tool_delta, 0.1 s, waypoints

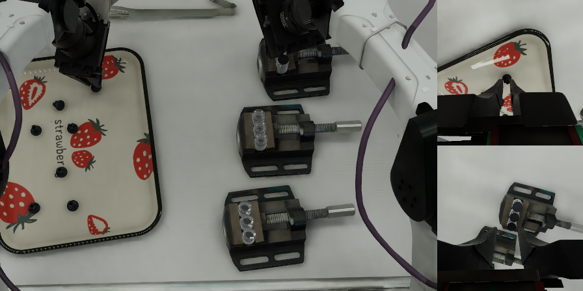R 117 757 478, -22 88 41, 92 6 38, 40. L -209 819 450, 11 96 24, 98 -6 -20, 10. Camera 857, 1 93 37, 100 -2 0

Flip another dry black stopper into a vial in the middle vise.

R499486471522505518500 L510518445474510489490
